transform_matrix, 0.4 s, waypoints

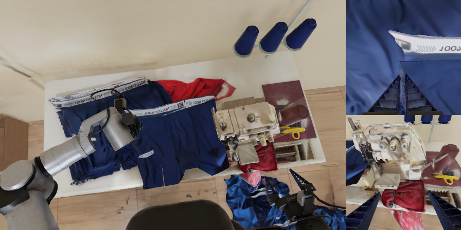R 141 -406 145, 90 12 -41, 13 -99 0, 94. L 415 127 49, 27 0 -96, 0 -100 0, 10. Camera 189 -27 978, 26 -4 -96, -14 -99 0
right matrix: 0.405 0.131 0.905 0.141 0.050 -0.991 0.121 -0.406 0.913 -0.004 -0.408 0.145; gripper: 0.094
left matrix: 0.963 0.005 0.270 0.415 0.005 -1.000 -0.001 0.127 0.270 0.003 -0.963 0.049; gripper: 0.010

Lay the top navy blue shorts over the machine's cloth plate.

right matrix: 0.405 0.130 0.905 0.141 0.049 -0.991 0.121 -0.406 0.913 -0.005 -0.408 0.145; gripper: 0.095
left matrix: 0.964 0.007 0.264 0.409 0.006 -1.000 0.004 0.058 0.264 -0.002 -0.965 0.056; gripper: 0.000
